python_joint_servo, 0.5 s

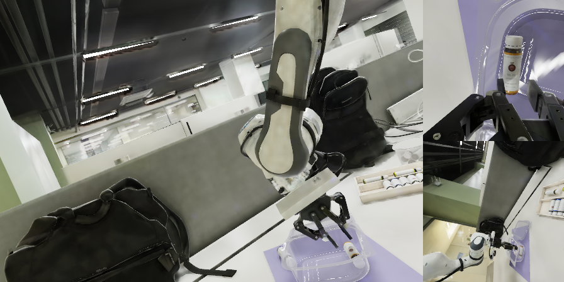R joints 36 35 -18 -117 1 136 57, 506 128 53, -19 -24 -95, 60 74 -31, 29. Camera 51 592 415, 88 -47 -6, -46 -81 -37
arm.servo_j([0.621, 0.604, -0.306, -2.043, 0.025, 2.369, 0.991])
arm.gripper.move(0.029)

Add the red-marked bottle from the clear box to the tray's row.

arm.servo_j([0.615, 0.634, -0.301, -2.048, 0.029, 2.403, 0.989])
